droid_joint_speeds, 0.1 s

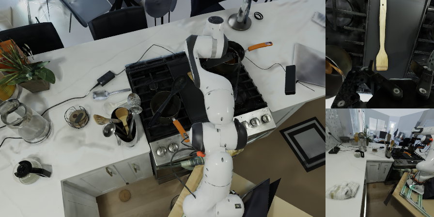R joints -58 31 -3 -61 2 91 -28, 363 -606 215, 0 1 -100, 54 84 0, 82. Camera 138 176 1236, 25 -39 -89, -85 -53 0

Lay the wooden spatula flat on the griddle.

[0.00, 0.00, -0.01, 0.00, 0.01, 0.00, 0.00, 0.03]
